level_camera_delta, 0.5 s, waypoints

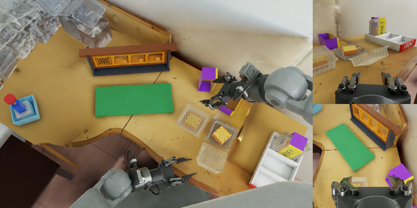R 171 896 401, -48 82 31, 54 0 84, 89. L 126 1057 178, 90 33 28, 29 0 -96, 51. Camera 1083, 0 93 37, 100 0 0

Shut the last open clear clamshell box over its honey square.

R500500500500500500501 L521513507499499501499
